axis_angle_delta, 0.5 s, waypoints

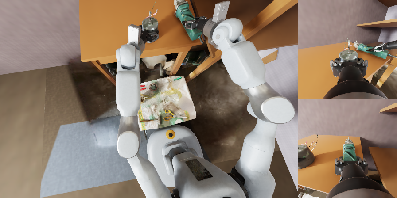R 915 -212 537, 87 9 -49, 10 -100 -1, 67. L 898 30 557, 77 -55 -33, -58 -81 0, 92. Camera 398 174 1022, 20 -5 -98, -26 -97 0

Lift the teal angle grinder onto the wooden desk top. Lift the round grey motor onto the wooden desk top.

right position: 0.0 -1.0 -0.3; rotation: -0.60 0.46 -0.65 1.2; gripper: 2.6
left position: 0.1 0.4 -0.6; rotation: 0.62 0.66 0.43 1.1; gripper: 5.1
